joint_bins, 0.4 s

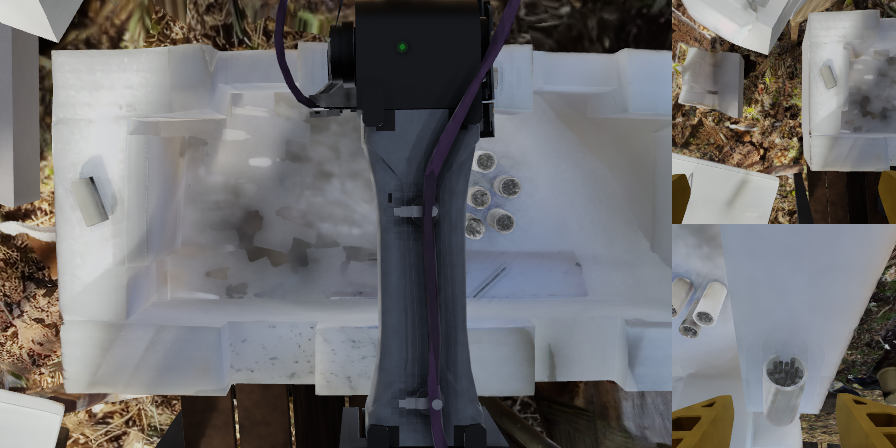R joints 1 147 142 -85 20 -92, 493 -197 151, 1 -34 -94, 100 6 -1, 47. L joints 14 77 98 -83 5 12, 275 200 389, 48 2 -88, 1 -100 -1, 93. Camera 442 -113 869, -10 3 -99, 0 -100 -3

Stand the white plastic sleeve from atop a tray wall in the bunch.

128 129 125 132 128 132 131 128 128 128 128 128 128 255
